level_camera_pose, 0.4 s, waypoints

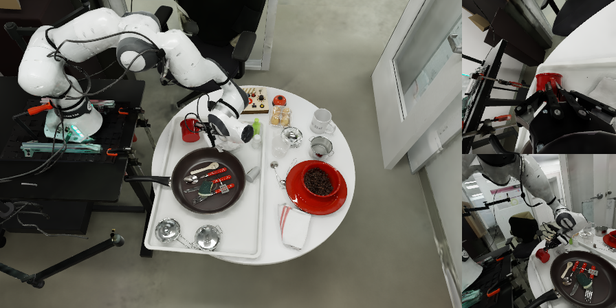R -150 1193 873, -63 57 53, 74 64 19, 13. Camera 1284, 0 85 52, 100 0 0
R462798468437557553574564519013

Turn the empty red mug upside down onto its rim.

R462796468437558553574564518000
